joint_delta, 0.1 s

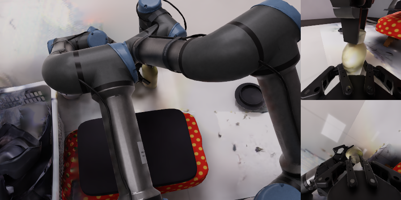R joints -62 -132 -87 -50 90 85, 666 -24 154, -1 -1 -100, -84 -54 1, 31. L joints -84 -161 -57 -100 46 -212, 663 -27 52, -47 -75 -47, -85 53 0, 60. Camera -125 100 1213, 50 -8 -86, -16 -99 0

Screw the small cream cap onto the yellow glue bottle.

R501500497506498533469 L500500500500500500459
